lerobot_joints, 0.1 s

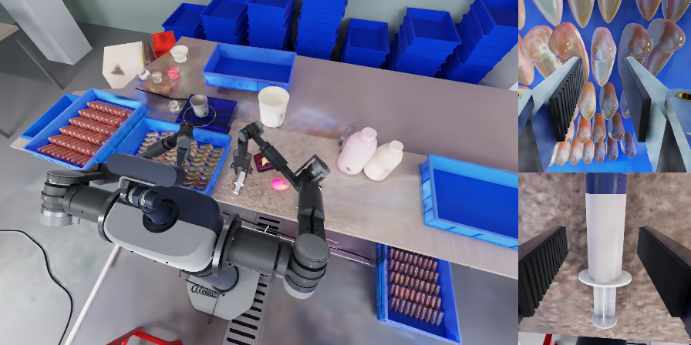R joints -29 93 30 -67 54 100 58, 461 -30 47, -1 9 -100, -1 -100 -9, 51. L joints -126 -89 148 -108 -35 143 15, 395 287 95, -8 33 -94, -100 -5 7, 29. Camera -135 -289 1122, 50 13 -85, 26 -96 1
{"right_j1.pos": -28.5, "right_j2.pos": 92.6, "right_j3.pos": 29.8, "right_j4.pos": -67.2, "right_j5.pos": 53.6, "right_j6.pos": 99.5, "right_j7.pos": 58.0, "right_grip.pos": 68, "left_j1.pos": -125.9, "left_j2.pos": -89.0, "left_j3.pos": 147.5, "left_j4.pos": -107.8, "left_j5.pos": -35.3, "left_j6.pos": 142.7, "left_j7.pos": 15.1, "left_grip.pos": 39}

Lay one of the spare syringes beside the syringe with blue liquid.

{"right_j1.pos": -27.7, "right_j2.pos": 92.7, "right_j3.pos": 30.4, "right_j4.pos": -67.5, "right_j5.pos": 54.2, "right_j6.pos": 100.5, "right_j7.pos": 58.3, "right_grip.pos": 70, "left_j1.pos": -125.9, "left_j2.pos": -89.0, "left_j3.pos": 147.5, "left_j4.pos": -107.8, "left_j5.pos": -35.3, "left_j6.pos": 142.7, "left_j7.pos": 15.1, "left_grip.pos": 39}
